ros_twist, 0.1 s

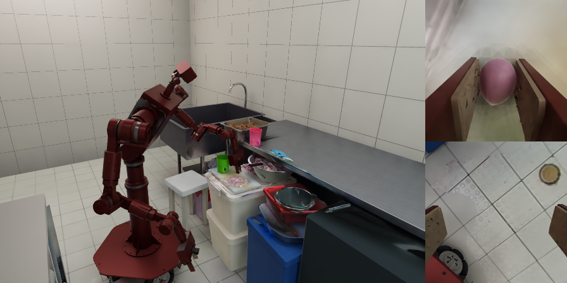R 429 -398 -139, 33 2 -94, 0 -100 -3, 74. L 628 325 29, 19 -10 -98, -48 -88 0, 21. Base. Head 32 58. Camera 650 -1480 908, -11 93 -34, 99 12 0

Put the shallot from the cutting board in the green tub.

right_twist: {linear: {x: 0.000, y: 0.000, z: 0.000}, angular: {x: 0.00, y: 0.00, z: 0.00}}
right_gripper: {position: 0.074}
left_twist: {linear: {x: -0.011, y: -0.010, z: 0.017}, angular: {x: 0.02, y: 0.01, z: -0.06}}
left_gripper: {position: 0.019}
cmd_vel: {linear: {x: 0.000, y: 0.000}, angular: {z: 0.00}}
head: {pan: 0.00, tilt: 0.00}
